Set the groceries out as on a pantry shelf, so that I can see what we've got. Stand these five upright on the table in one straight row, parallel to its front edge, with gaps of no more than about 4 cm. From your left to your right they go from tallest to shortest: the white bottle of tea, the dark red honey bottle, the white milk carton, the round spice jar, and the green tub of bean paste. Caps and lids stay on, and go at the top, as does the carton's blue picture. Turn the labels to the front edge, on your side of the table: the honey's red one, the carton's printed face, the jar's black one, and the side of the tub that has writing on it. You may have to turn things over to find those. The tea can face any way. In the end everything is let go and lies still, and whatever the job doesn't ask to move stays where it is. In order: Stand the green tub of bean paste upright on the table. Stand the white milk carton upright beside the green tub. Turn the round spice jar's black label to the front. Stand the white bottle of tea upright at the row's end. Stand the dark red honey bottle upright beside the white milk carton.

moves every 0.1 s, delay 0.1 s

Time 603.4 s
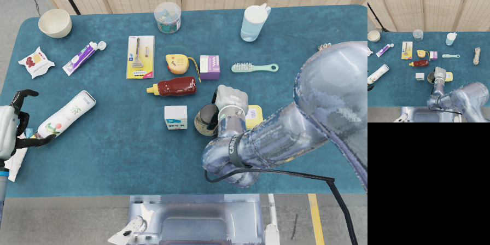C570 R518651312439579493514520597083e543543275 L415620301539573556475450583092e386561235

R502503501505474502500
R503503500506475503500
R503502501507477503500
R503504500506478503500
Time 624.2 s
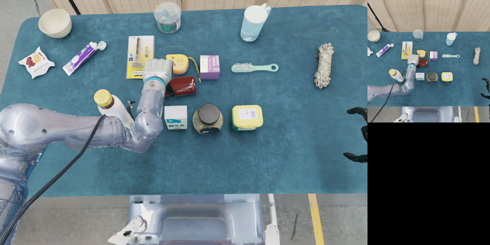C570 R598633291448576538500455589093e618563230 L487664344526597503490500599078e443575276

L502509500
L502509499
L501508499
L501509500
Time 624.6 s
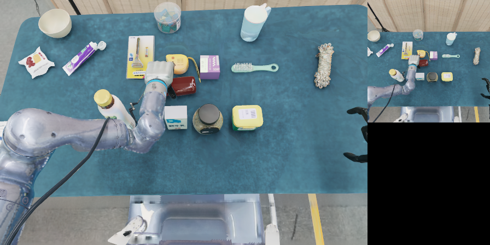C570 R598633291448576538500455589093e618563230 L488667344526597503490500599078e444578275

L502509500
L501506499
L501503499
hold
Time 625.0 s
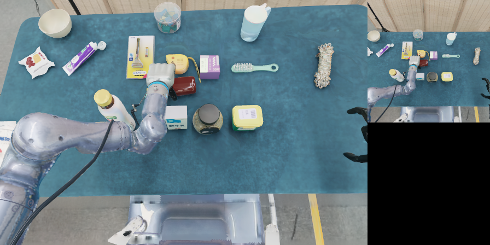C570 R598633291448576538500455589093e618563230 L488669344526597502490500599078e446580275

hold
hold
L500501500501500500460
L500501500501500500460
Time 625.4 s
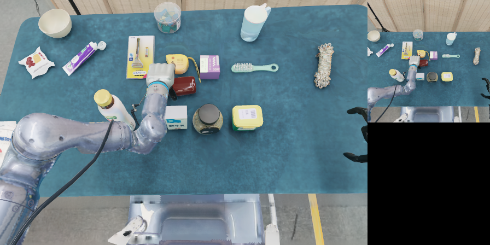C570 R598633291448576538500455589093e618563230 L489669344526597503490500599070e446580275

L499501500500500501460
L499501499500500500460
L499501500500500500460
L499500500500500500460
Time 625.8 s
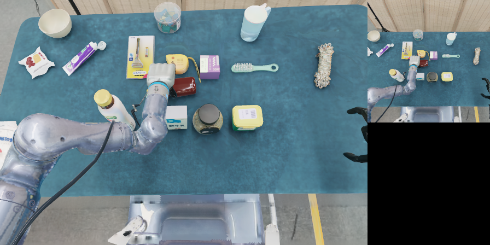C570 R598633291448576538500455589093e618563230 L489669345526597503490499600054e446580275

hold
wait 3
L499490500
L497480501499501501490
L490468505498503504490
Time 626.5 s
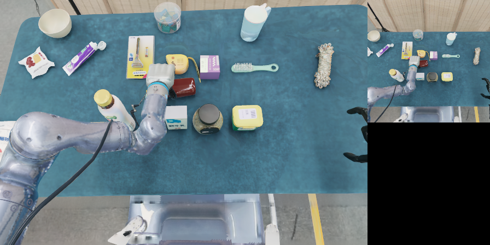C570 R598633291448576538500455589093e618563230 L488668343525597501491501600054e444577275

L483460510497504506490
L470461513496508510490
L461465513494512513490
L448473511494515516490
